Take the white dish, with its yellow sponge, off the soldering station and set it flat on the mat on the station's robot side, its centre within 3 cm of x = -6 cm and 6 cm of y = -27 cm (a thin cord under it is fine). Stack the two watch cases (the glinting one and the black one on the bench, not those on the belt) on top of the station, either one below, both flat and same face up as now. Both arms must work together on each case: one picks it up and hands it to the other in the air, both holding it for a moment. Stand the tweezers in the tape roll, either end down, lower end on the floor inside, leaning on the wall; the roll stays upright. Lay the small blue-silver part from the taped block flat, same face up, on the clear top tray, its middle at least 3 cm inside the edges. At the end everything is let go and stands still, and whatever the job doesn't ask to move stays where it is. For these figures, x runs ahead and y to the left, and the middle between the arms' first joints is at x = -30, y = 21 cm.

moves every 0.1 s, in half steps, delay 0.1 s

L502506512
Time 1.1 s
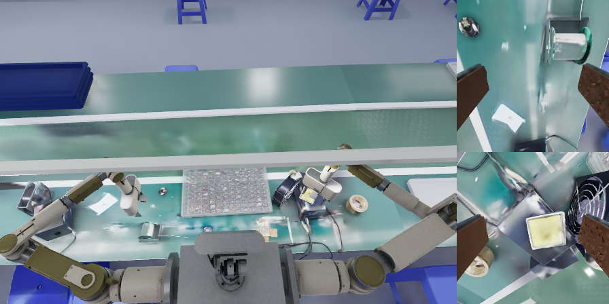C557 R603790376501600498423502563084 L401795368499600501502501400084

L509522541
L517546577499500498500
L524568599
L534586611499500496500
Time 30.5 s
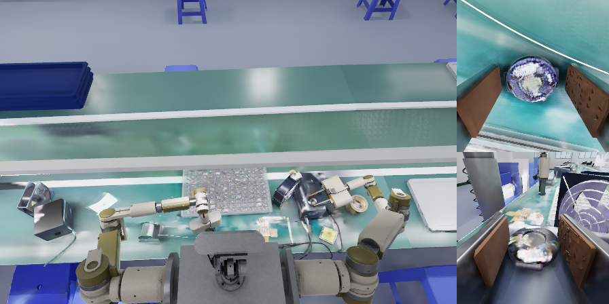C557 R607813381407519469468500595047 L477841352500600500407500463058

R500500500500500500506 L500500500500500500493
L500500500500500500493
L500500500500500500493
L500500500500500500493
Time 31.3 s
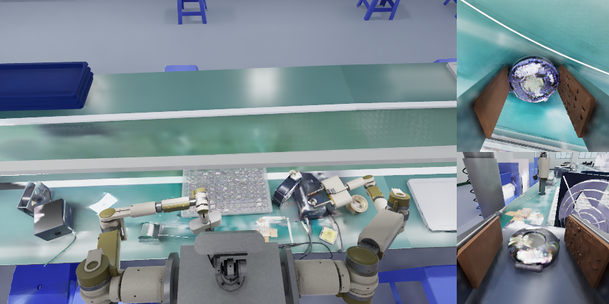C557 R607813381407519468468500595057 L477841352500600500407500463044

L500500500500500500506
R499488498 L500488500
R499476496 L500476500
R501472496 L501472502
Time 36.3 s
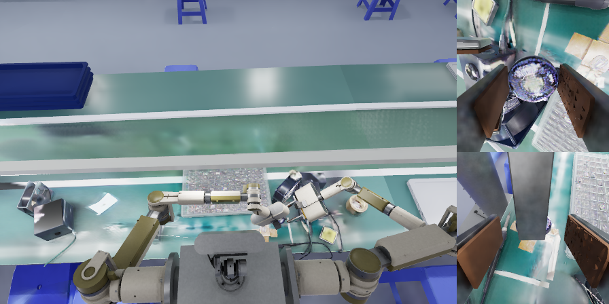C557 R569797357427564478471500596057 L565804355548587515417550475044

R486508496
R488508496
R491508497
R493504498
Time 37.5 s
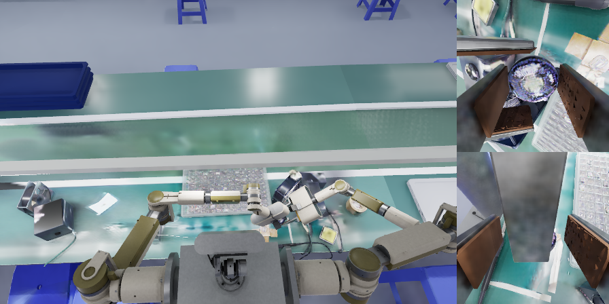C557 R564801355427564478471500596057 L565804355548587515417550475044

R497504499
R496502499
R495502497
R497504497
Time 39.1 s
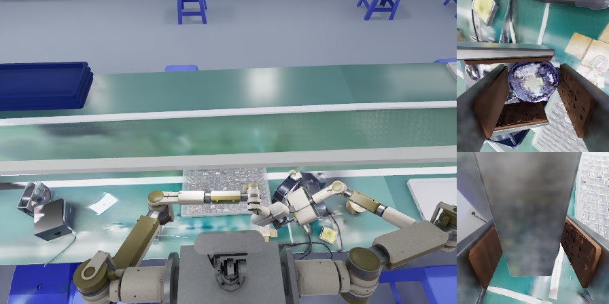C557 R562803355427564478471500596045 L565804355548587515417550475044

R500500500500500500493
R500500500500500500493
R500500500500500500495
R500500500500500500506
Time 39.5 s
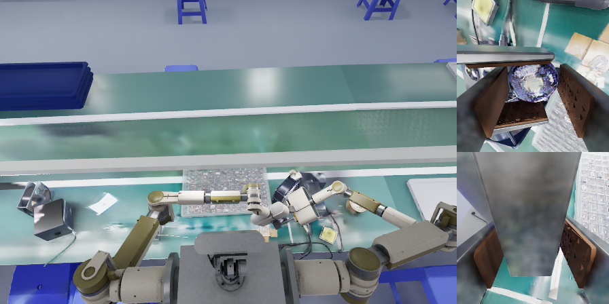C557 R562803355427564478471500596044 L565804355548587515417550475044

hold
hold
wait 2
L500500500500500500514
L500500500500500500512
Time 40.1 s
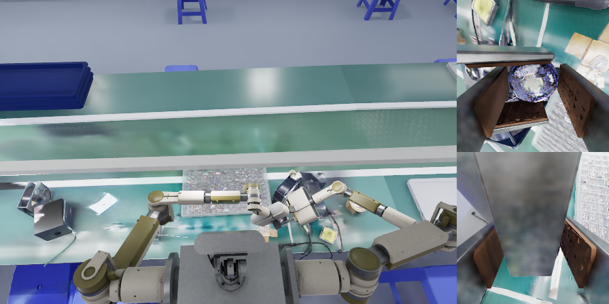C557 R562803355427564478471500596044 L565804355548587515417550475048

hold
hold
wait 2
L496490499
L489480497
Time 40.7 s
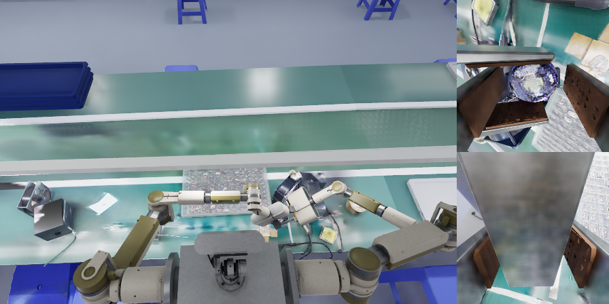C557 R562803355427564478471500596044 L565803355548587515417550475056

L486476496
L489478497
L487478498500500500510
L487476498500500500510
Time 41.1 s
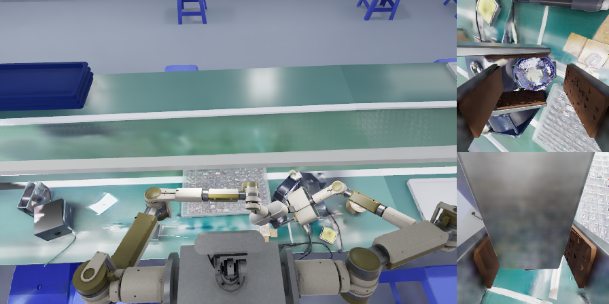C557 R562803355427564478471500596044 L562799354548587515417550475060

L487476498
L487478498
L494488500
hold
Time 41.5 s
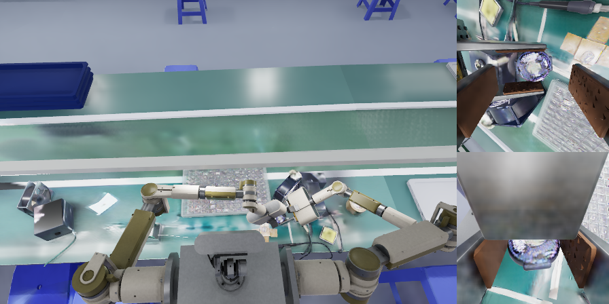C557 R562803355427564478471500596044 L560795354548587515417550475066

hold
hold
L485504511499496503500
L445516537496490508500
L389528572494482513500
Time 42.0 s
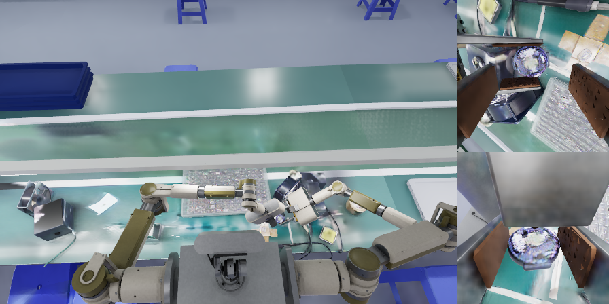C557 R562803355427564478471500596044 L555796357545588515417547472066

L338536595492474520500
L294540603489468525500
L269538592487464525500
L247532576483462526500
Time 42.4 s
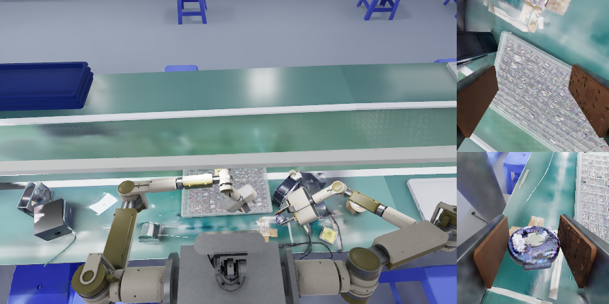C557 R562803355427564478471500596044 L514804376526595515419530450066

L243524550481462525500
L255514523482464523500
L282506502483466520500
L319502488484472516500
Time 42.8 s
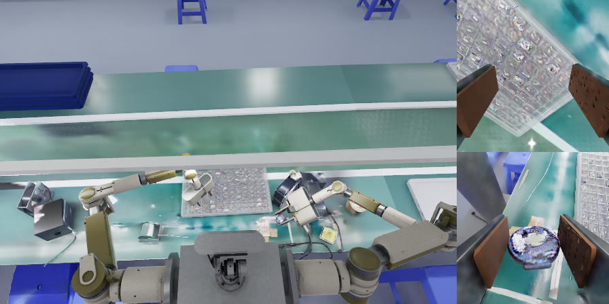C557 R562803355427564478471500596044 L469807382507599507429510430066

L366498483487480511500
L420498486494488506500
L469500495499494503500
L496500499
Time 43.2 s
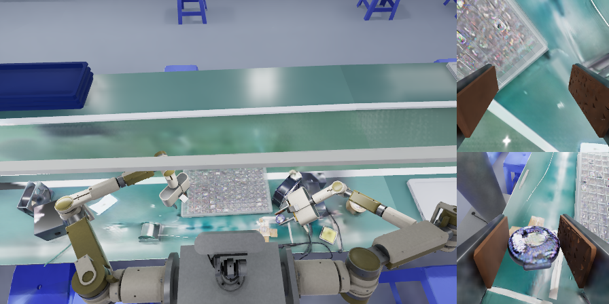C557 R562803355427564478471500596044 L445807379500600500439500421066

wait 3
R505502503
R515508508496500501500
R526516517492498501500
R539522523488496502500
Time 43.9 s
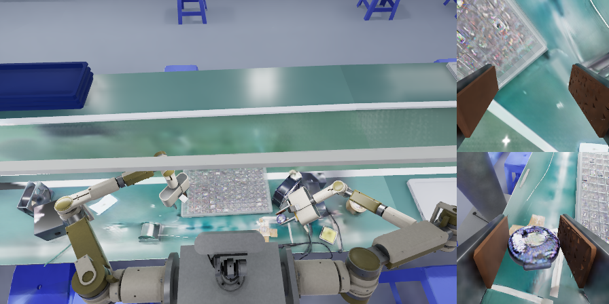C557 R564804355427564476470502595044 L445807379500600500439500421066

R548524531487496506500
R556522536486498509500
R561518539485498511500
R564512540486498515500
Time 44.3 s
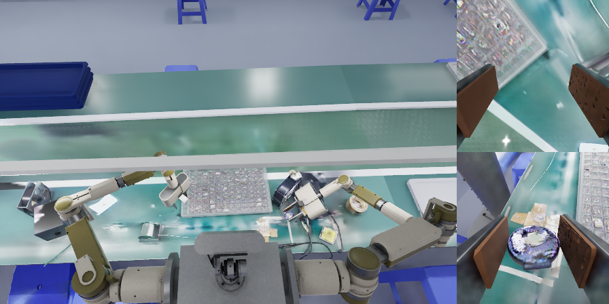C557 R575809362425557467467510594044 L445807379500600500439500421066

R565504544487500519500
R565498544490500522500
R563492545494502525500
R562486543498504526500
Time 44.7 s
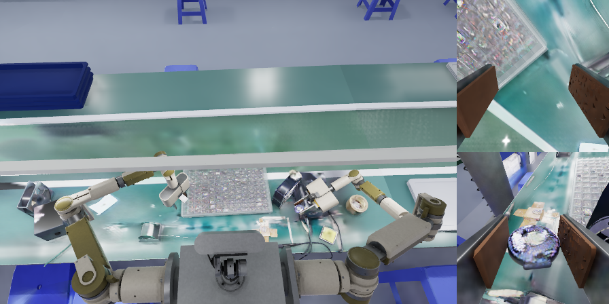C557 R591808371416539462464512593044 L445807379500600500439500421066

R559484540500506525500
R555482534501506523500
R549482528504506520500
R539484523506506517500
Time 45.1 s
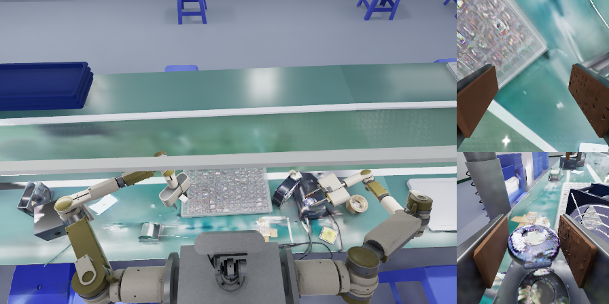C557 R602804378410526465466505594044 L445807379500600500439500421066

R530488515504504513500
R518494509502502508500
R506500504
R500500500
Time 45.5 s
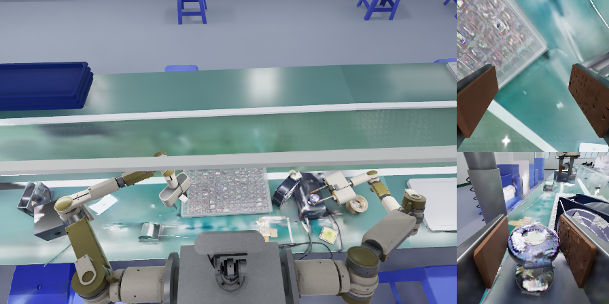C557 R607802381407519468468500595044 L445807379500600500439500421066

hold
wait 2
R500512500
R500524500
R498528501
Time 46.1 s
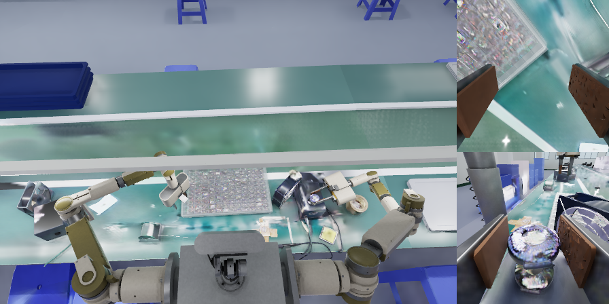C557 R607803381407519468468500595044 L445807379500600500439500421066

R498528501
R497528499
R497526499
R500516500500500500514
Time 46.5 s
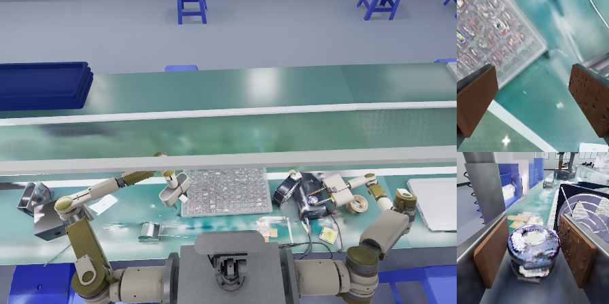C557 R607809381407519469468500595044 L445807379500600500439500421066

R500506500500500500514
R500500500500500500505
hold
hold
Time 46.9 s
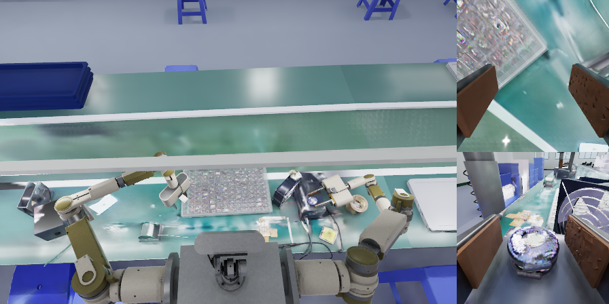C557 R607810381407519469468500595057 L445807379500600500439500421066

hold
R500488500
R497476499
R498472501
R500478500
R497478499
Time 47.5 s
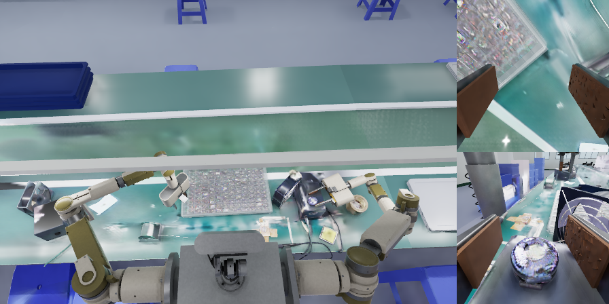C557 R607807380407519468468500595057 L445807379500600500439500421066

R494474496
R494474496
R492474496
R492472496
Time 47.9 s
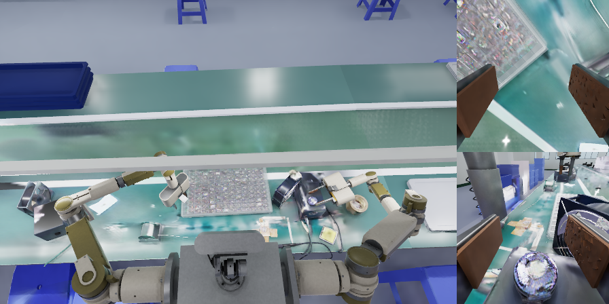C557 R605802380407519468468500595057 L445807379500600500439500421066

R492470496
R495480497
R495480497
R492476496
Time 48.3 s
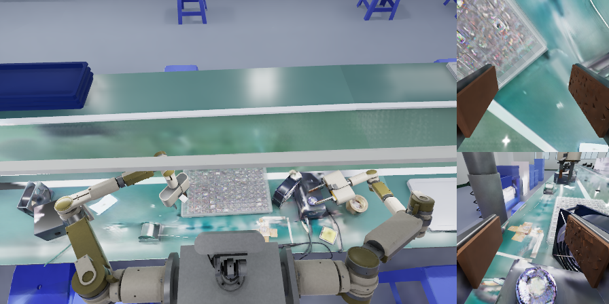C557 R604797379407519468468500595057 L445807379500600500439500421066

R492472496
R492472496
R492472496
R491472497
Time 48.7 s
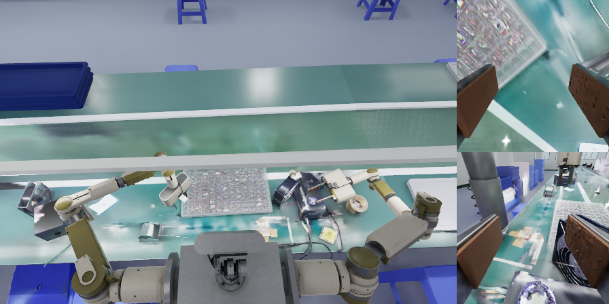C557 R602791378407519468468500595057 L445807379500600500439500421066

R492474496
R492474496
R492474496
R492472496
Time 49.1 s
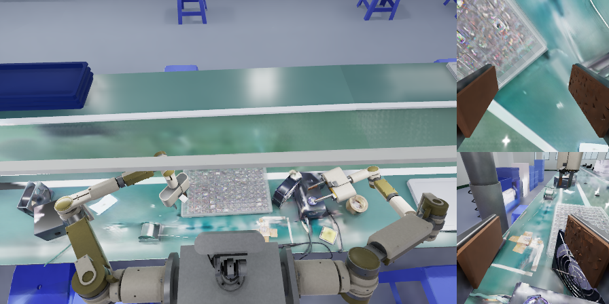C557 R600786377407519468468500595057 L445807379500600500439500421066

R492472496
R491472497
R490474495
R494480496
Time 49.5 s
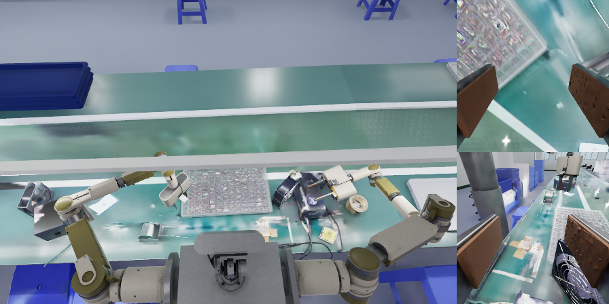C557 R598779376407519468468500595057 L445807379500600500439500421066

R495478497
R493476498
R491474497
R492480496
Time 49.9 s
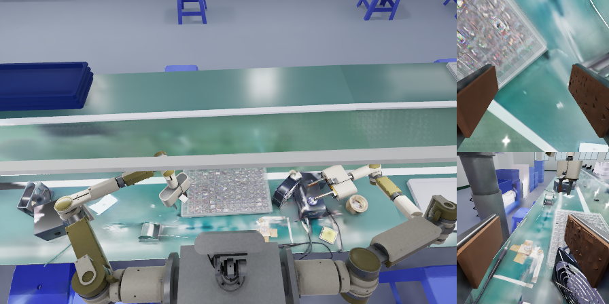C557 R596775376407519468468500595057 L445807379500600500439500421066

R497490499
hold
hold
hold
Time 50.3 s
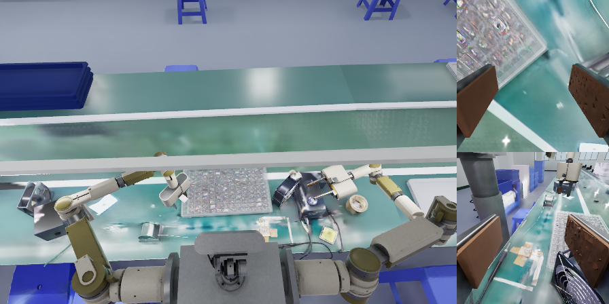C557 R596773376407519468468500595057 L445807379500600500439500421066

R497502497499498498500
R487512487498494494500
R475526476497488490500
R465538465496482487500
R457548453496478482500
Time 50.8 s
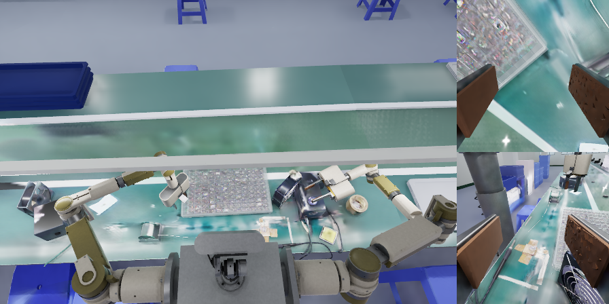C557 R592777372410524462462504592057 L445807379500600500439500421066

R452558442497474478500
R452564436498470473500
R454570431501466470500
R458574430505466469500
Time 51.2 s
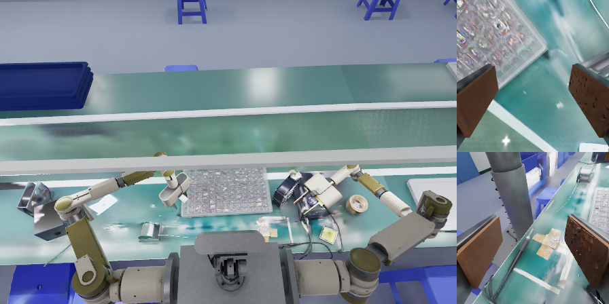C557 R583790359426538445446514583057 L445807379500600500439500421066

R462576430508464468500
R470578434513462468500
R474578445519464468500
R477574457524464469500
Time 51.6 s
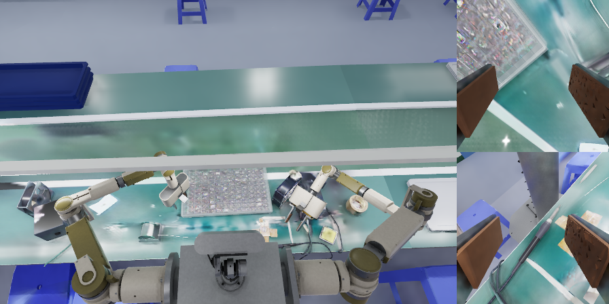C557 R576807346454558433431524568057 L445807379500600500439500421066

R481568468527466472500
R479564482534468474500
R475558495537470477500
R471550507538470481500
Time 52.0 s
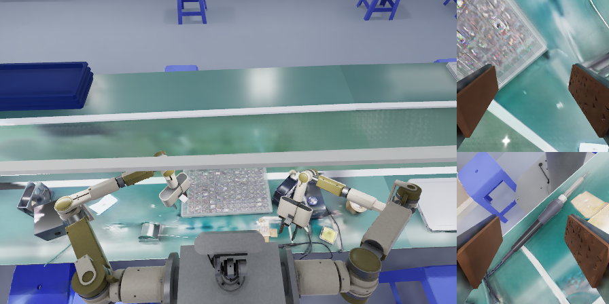C557 R573822340485580441421526556057 L445807379500600500439500421066

R463542516540474487500
R456532525540476493500
R453522530539478496500
R449514531537482498500
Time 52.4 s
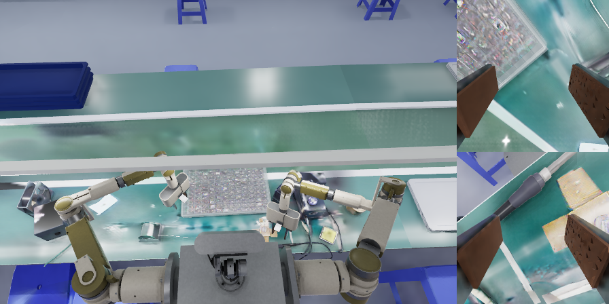C557 R564831346503595470413517546057 L445807379500600500439500421066

R447506530535484503500
R448500528531486505500
R453494524525488505500
R459492517521490506500
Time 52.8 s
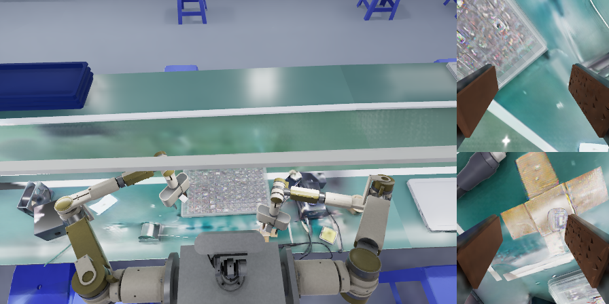C557 R555832352502600491409506541057 L445807379500600500439500421066

R471494514514494504500
R481496506507496502500
R492498502
hold
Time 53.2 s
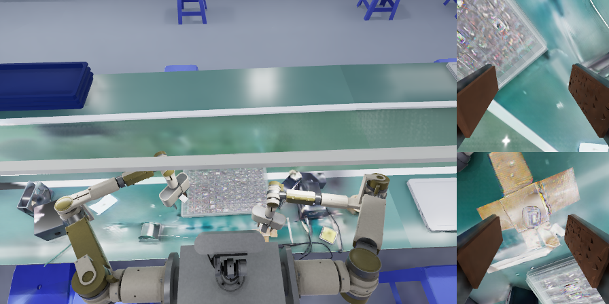C557 R549831354500600500407500537057 L445807379500600500439500421066

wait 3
R502506499500502500495
R501510497500502500495
R501512497500502500493
R500510500500502500493
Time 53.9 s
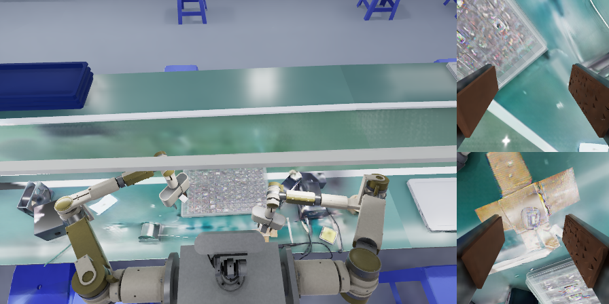C557 R549832354500600500407500538052 L445807379500600500439500421066

R500510500500500500493
R502508499500500500493
R501506497500500500493
R500506500500500500493
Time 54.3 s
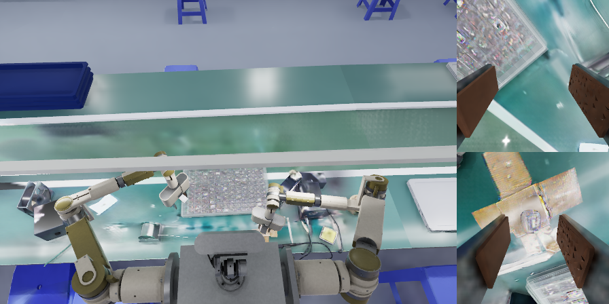C557 R549834354500600500408500538040 L445807379500600500439500421066

R500506500
R500506500
R500506500
R502504499
